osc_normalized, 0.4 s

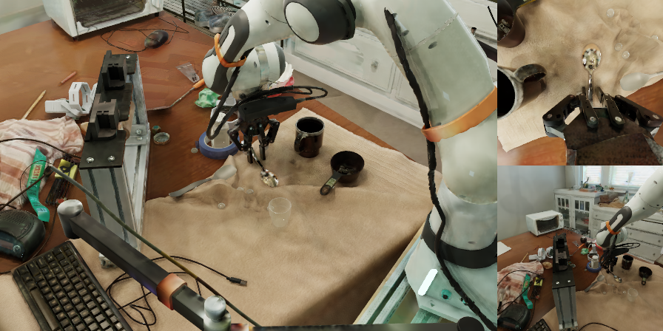R 547 -128 19, -22 13 -97, 50 87 1, 31. Camera -118 763 948, 46 -60 -65, -79 -61 0

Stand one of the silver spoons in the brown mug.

[-0.011, 0.001, -0.002, -0.009, -0.005, -0.001, 0.99]
